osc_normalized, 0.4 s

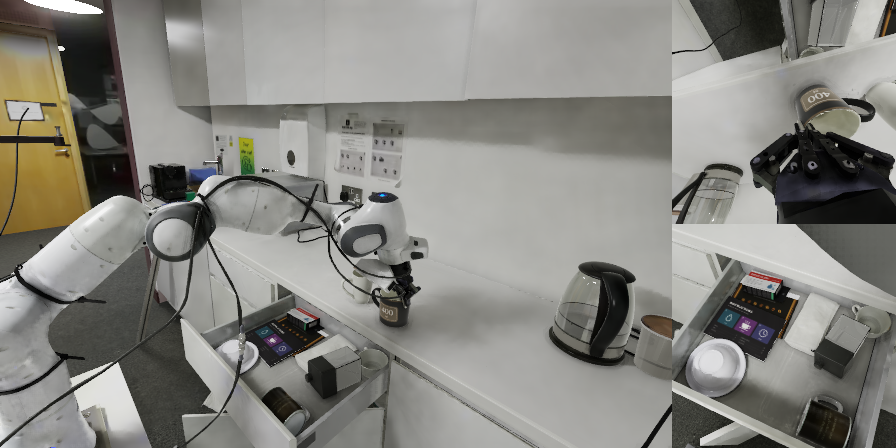R 796 -305 82, 32 -5 -95, 18 98 1, 6. Camera 83 -775 578, 65 70 -30, 74 -67 2

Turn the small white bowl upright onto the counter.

[-0.002, 0.004, -0.004, -0.002, -0.001, 0.004, 0.18]
